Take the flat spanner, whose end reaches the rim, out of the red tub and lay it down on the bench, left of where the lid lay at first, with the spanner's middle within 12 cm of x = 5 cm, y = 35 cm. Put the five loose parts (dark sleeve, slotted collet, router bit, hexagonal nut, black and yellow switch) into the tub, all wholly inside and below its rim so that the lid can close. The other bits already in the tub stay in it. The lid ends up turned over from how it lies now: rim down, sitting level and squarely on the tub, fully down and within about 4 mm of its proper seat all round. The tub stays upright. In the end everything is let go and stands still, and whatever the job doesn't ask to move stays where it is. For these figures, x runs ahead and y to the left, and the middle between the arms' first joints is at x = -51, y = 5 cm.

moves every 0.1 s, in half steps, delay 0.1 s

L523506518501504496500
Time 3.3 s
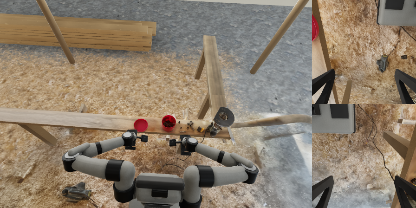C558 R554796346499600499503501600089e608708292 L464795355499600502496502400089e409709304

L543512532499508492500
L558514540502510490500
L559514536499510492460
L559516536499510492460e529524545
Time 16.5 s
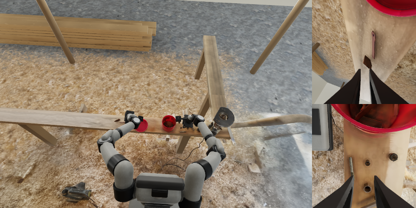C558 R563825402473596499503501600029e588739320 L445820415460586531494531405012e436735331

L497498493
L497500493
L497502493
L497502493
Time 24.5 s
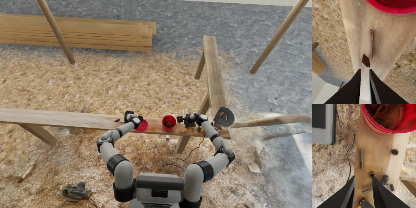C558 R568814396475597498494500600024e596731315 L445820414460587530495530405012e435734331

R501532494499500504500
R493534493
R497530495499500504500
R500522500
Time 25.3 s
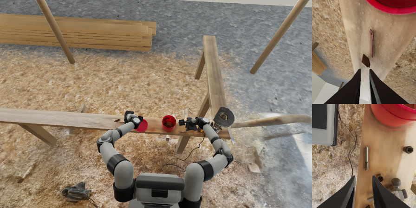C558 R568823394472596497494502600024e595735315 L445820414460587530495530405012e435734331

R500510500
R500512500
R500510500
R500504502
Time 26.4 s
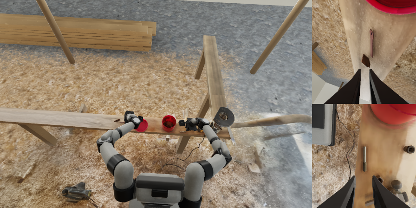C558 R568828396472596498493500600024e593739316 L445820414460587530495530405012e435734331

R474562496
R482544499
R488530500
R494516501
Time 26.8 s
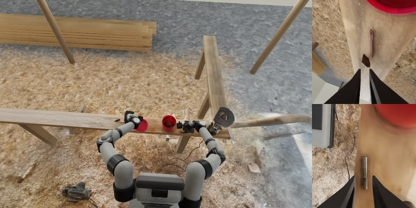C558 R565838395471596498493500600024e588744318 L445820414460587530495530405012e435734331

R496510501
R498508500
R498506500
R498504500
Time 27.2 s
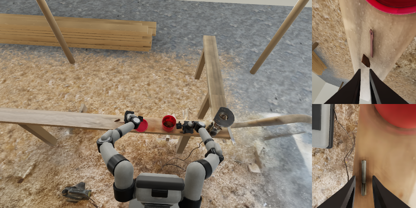C558 R564839395471596498493500600024e587745318 L445820414460587530495530405012e435734331

hold
R498502498502500500476
R498502498500500500475
R498502500500502500487
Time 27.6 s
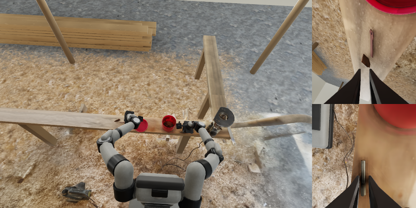C558 R564839396471596499493499600006e587745318 L445820414460587530495530405012e435734331

R499502496498500500495
R498502498500500500495
R500502498500500500495
R505464497498500498495
R509426497
R512400504501500496495
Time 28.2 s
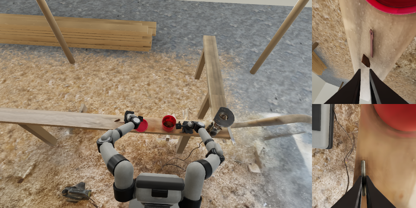C558 R562836393471595496492502600006e590742317 L445820414460587530495530405012e435734331

R521386518505502493495
R492394521504500490495
R462410520500500490495
R439434524502498490495
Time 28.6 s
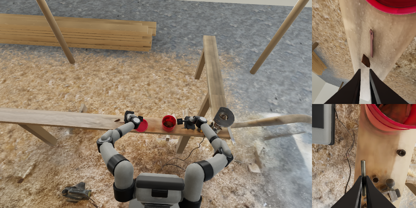C558 R563817397477597498495501600006e594733316 L445820414460587530495530405012e435734331

R426450530503496492495
R429464527501496492495
R431468525500498490495
R434464530502498490495
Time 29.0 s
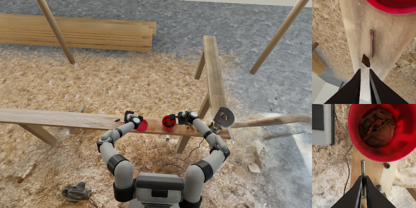C558 R549810401483598498495501600006e588730321 L445820414460587530495530405012e435734331

R441464529503498492495
R463474518501498494495
R452466522501498492495
R434450532500500490495
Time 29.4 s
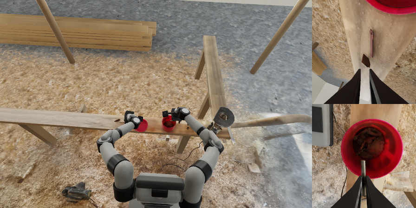C558 R540805405487599498495501600006e581728327 L445820414460587530495530405012e435734331

R441456527503498494495
R467472515504496499495
R503494505
R514500502
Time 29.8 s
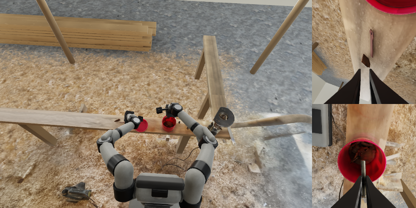C558 R531799409489599500493499600006e575726330 L445820414460587530495530405012e435734331

R510500504
R508498503
R504498503
R500500500
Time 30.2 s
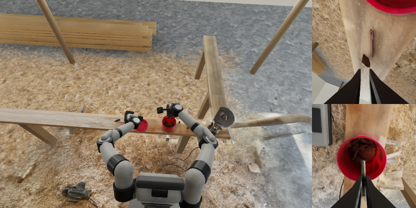C558 R532799409490599500494500600006e575727330 L445820414460587530495530405012e435734331

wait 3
R498528500
R498560500
R494580497
R487582494
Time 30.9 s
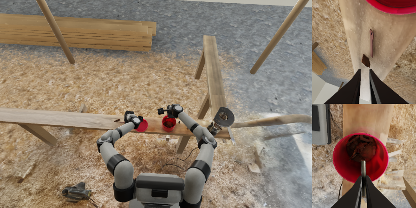C558 R534808409491600499494500600006e574730331 L445820414460587530495530405012e435734331

R486574498
R488560498
R490560500
R491566505
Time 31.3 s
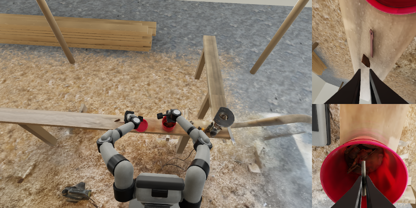C558 R533821409492600499494500600006e569737331 L445820414460587530495530405012e435734331

R490552500
R489534494
R489518502
R491510505502498502514
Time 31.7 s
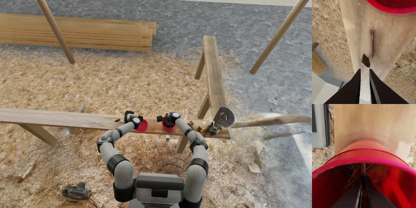C558 R533830408491600498493501600006e566741331 L445820414460587530495530405012e435734331

R493502503502498502511
R494500501500500502509
R496500501
R496500501
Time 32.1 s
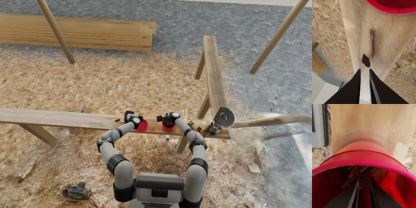C558 R533830408491600499493501600015e565741331 L445820414460587530495530405012e435734331

R496500501
R496456501
R498414502
R519396505502504502500
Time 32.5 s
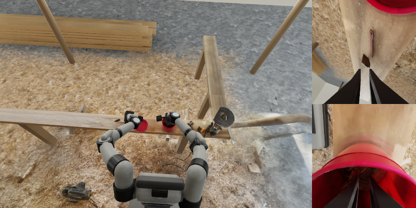C558 R530824407490599498492501600015e568739331 L445820414460587530495530405012e435734331

R546402514505510505500
R573450510505516507519
R584486510505518509519
R582506506502520511511
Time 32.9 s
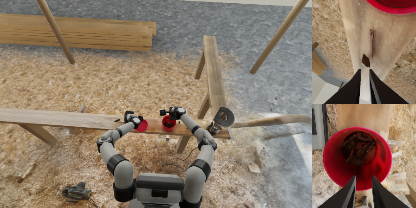C558 R542810411486599504501496600033e577733328 L445820414460587530495530405012e435734331

R551508500501512508500
R546506504503512509500
R551506510506516513500
R567512509506518511500
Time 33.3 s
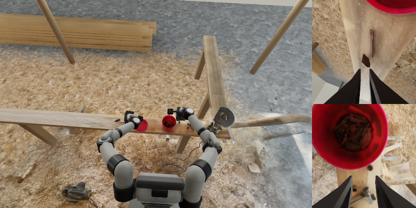C558 R551811413479597508510494599033e583734325 L445820414460587530495530405012e435734331

R557514501501514506500
R526528500499508504500
R501532504501504506500
R493534505
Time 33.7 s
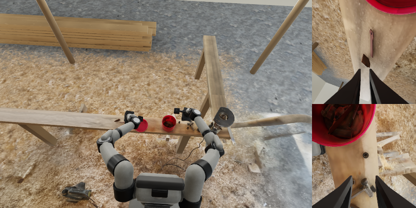C558 R560815414477597511518493598033e585736324 L445820414460587530495530405012e435734331

R498530502500502502500
R501522504
R499516506502502502500
R499514504
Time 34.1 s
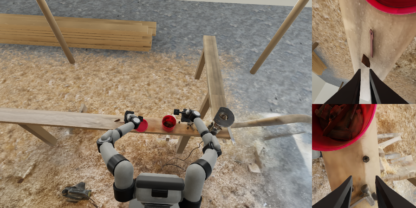C558 R560820414476596511519494598033e583738324 L445820414460587530495530405012e435734331

R500514502502502500500
R502512502
R502512502
R502512502500502502500
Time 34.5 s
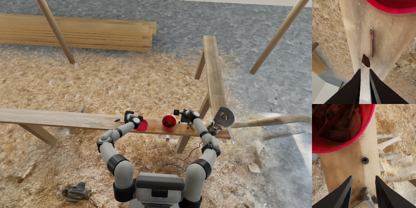C558 R560822415476596512520493598033e582740325 L445820414460587530495530405012e435734331

R500508502
R498504502
hold
hold
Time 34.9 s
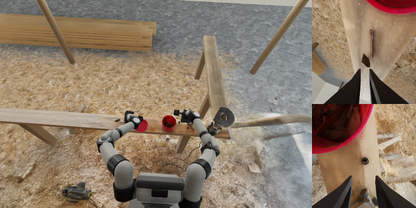C558 R560823415475596512520493598033e580741325 L445820414460587530495530405012e435734331

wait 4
R497524504
R493548507502502500500
R485566504
R478568500
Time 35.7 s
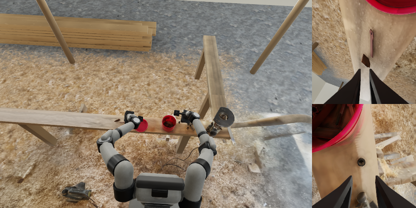C558 R560831416476596513522492597033e576743327 L445820414460587530495530405012e435734331

R479546503
R481526503
R487514504
R491510503
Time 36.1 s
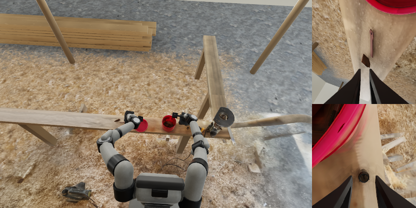C558 R558838417475596513521492597033e569746330 L445820414460587530495530405012e435734331

R496508499500500500467
R496504497500500500467
R500500500500500500480
R500498500500500500487
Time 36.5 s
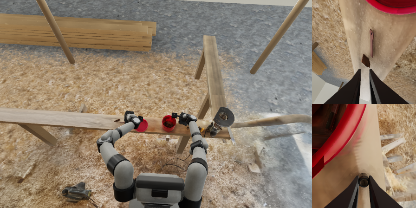C558 R557839417475596514521492597015e568746330 L445820414460587530495530405012e435734331

R498500500500500500487
R502498500500500500487
R506464501498500498490
R514430500499500496490
R529404509501502492490
R539390519504502490490
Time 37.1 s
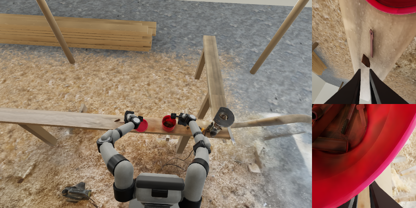C558 R557831416477597512521493598015e573742328 L445820414460587530495530405012e435734331

R527400509502502490490
R509408497497500491490
R477432492496500487490
R452448494499500484490
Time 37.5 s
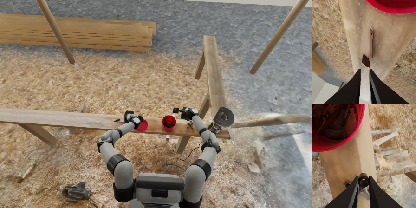C558 R561813416485598512522492597015e580733327 L445820414460587530495530405012e435734331

R442466492498498488490
R431476491498496489490
R435478489498498489490
R435480489498498489490
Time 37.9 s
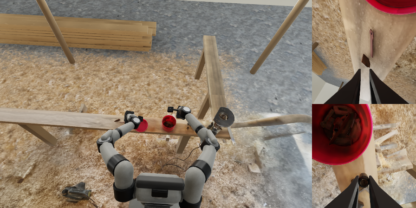C558 R550810414494599510521492597015e577729329 L445820414460587530495530405012e435734331

R454484494499498494490
R449468491499498492490
R434454483498500489490
R442460492501498494490
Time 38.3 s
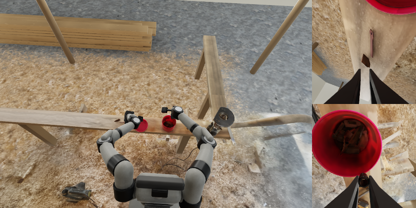C558 R540806411501600507522493597014e573727331 L445820414460587530495530405012e435734331

R463474502
R502494502
R512500500
R506500499
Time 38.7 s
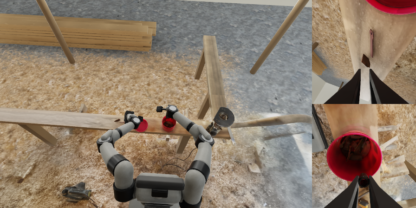C558 R534802411500600509519491598014e571725332 L445820414460587530495530405012e435734331

R506500499
R504500499
hold
hold
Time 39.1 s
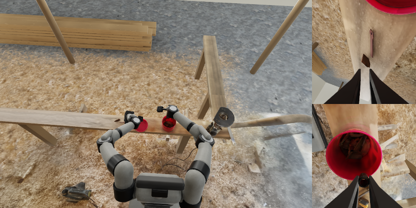C558 R535802411500600509520491598014e571726332 L445820414460587530495530405012e435734331

hold
R496530497
R494560497
R493570495
R487572492
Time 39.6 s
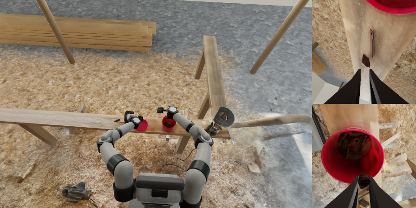C558 R536811410501600508521492598014e569729332 L445820414460587530495530405012e435734331

R488570498
R489550502
R492554499
R491560505
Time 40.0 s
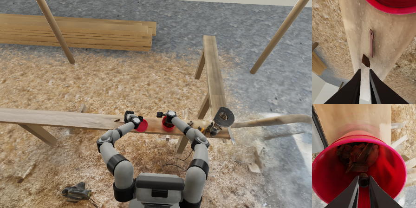C558 R535822410502600508520492598014e566737332 L445820414460587530495530405012e435734331

R491552503
R490538496
R491512503500498502514
R493500505502498500511
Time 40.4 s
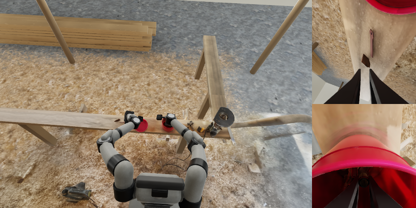C558 R535831409501600507520493598015e563741332 L445820414460587530495530405012e435734331

R493498505502498500510
R493498503
R493498505
R493498505
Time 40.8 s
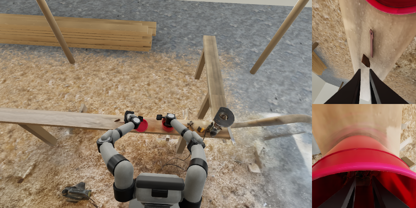C558 R534830409502600507519492598023e563740332 L445820414460587530495530405012e435734331

R495456503
R500414502
R520396503
R543406499500498500500
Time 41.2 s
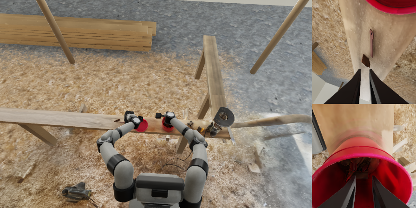C558 R532817411500599510517490598023e568735331 L445820414460587530495530405012e435734331

R571454485496496501512
R584490482494496501512
R585506478494494501507
R554506483
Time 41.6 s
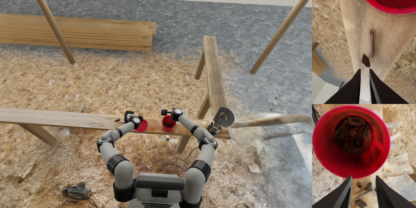C558 R548810409500600509514491599034e577728328 L445820414460587530495530405012e435734331

R545504483495496503500
R552504480495494505500
R573506478495494503500
R560508482
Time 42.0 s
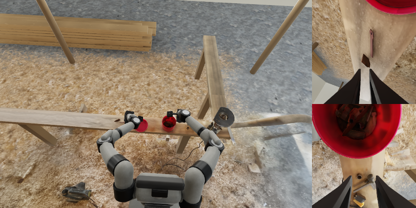C558 R558811407499600508509492599034e584727325 L445820414460587530495530405012e435734331

R551510484494498501500
R551512484495492505500
R566516483495492505500
R566516483
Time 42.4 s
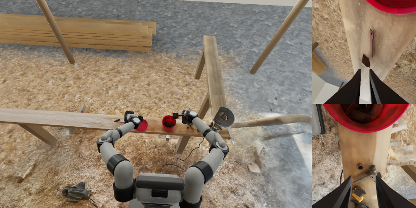C558 R568812405496600506504494600034e589726321 L445820414460587530495530405012e435734331

R535526487
R507534495
R501538496498496502500
R507534495
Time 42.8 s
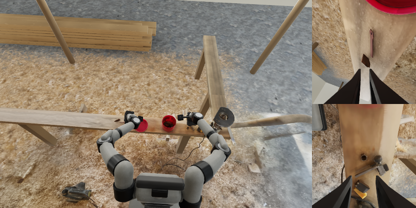C558 R573818402496600503504497600034e590728320 L445820414460587530495530405012e435734331

R506524499
R502518502
R500514500
R502514498
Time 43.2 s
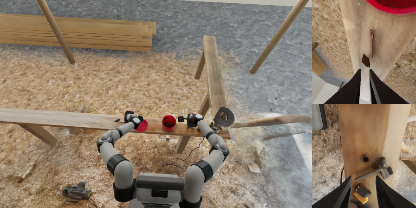C558 R574821402496600503504497600034e589730320 L445820414460587530495530405012e435734331

R504514501
R504514501
R502514500
R500510500
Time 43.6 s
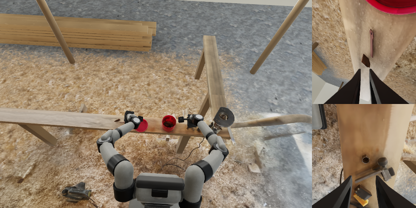C558 R575823402496600503503497600034e589731321 L445820414460587530495530405012e435734331

R500506500
hold
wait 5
R499524504497498504500
R499548508497498506500
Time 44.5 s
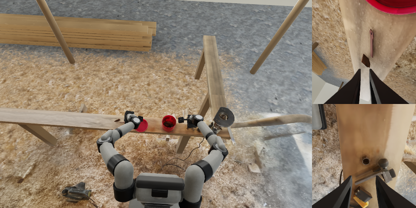C558 R575825404495600504503497600034e587734322 L445820414460587530495530405012e435734331

R496568499495500503500
R490570496
R488550500
R490530500
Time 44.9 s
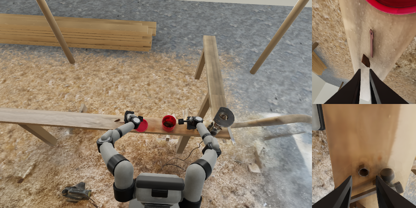C558 R576837404494600501503499600034e582740324 L445820414460587530495530405012e435734331

R494516501
R496510501
R498506500500500502466
R498502500500500502466
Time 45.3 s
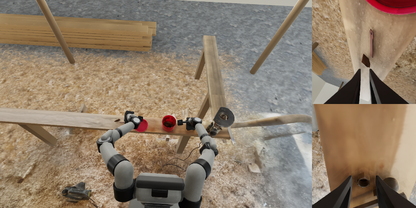C558 R575839404493600502503499600021e579742325 L445820414460587530495530405012e435734331

R500500500500500500480
R500500500500500500485
R500500500500500500486
R500500500500500500486
R506464499
R512426498498500498490
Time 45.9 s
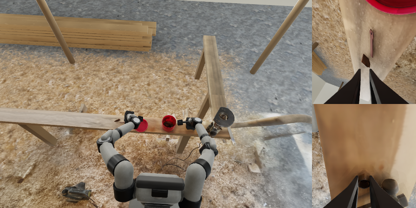C558 R574839403492600501502499600016e581740324 L445820414460587530495530405012e435734331

R522400500
R531388509
R511396506501502496490
R490408498
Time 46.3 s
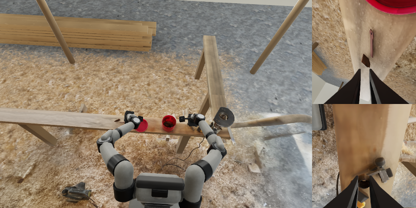C558 R577820404495600502503498600016e588731322 L445820414460587530495530405012e435734331

R457436503498500498490
R436458510498500498490
R430478505
R418488503496498499490
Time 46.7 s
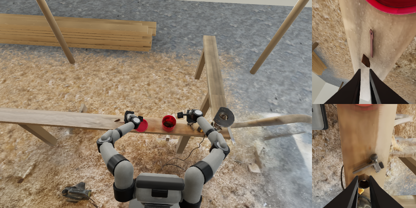C558 R568811405497600502504498600016e587726323 L445820414460587530495530405012e435734331

R422492505
R421492509498498498490
R424488508
R426486506
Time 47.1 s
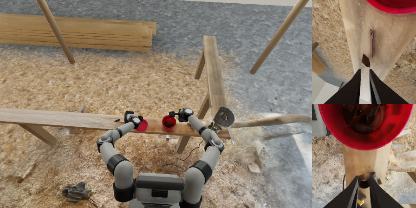C558 R553810407497600500504500600016e581727327 L445820414460587530495530405012e435734331

R436486508499498496490
R461490506
R469486503
R475480502
